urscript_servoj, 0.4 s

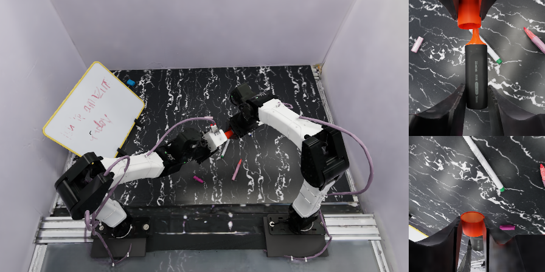R joints 30 100 78 -53 0 89, 320 -87 123, 24 12 -96, -83 -49 -27, 25. L joints -50 85 42 12 0 18, 264 -3 116, 54 -67 -51, -84 -48 -26, 25. Camera -192 24 970, 51 -1 -86, -1 -100 0
servoj([0.5169, 1.7372, 1.3606, -0.9193, 0.0015, 1.5600]) # right
rq_move(194) # right
servoj([-0.8749, 1.4893, 0.7278, 0.2060, 0.0051, 0.3204]) # left
rq_move(194) # left

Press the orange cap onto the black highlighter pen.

servoj([0.5171, 1.7497, 1.3642, -0.9273, 0.0029, 1.5631]) # right
rq_move(255) # right
servoj([-0.8756, 1.4884, 0.7291, 0.2090, 0.0036, 0.3250]) # left
rq_move(255) # left
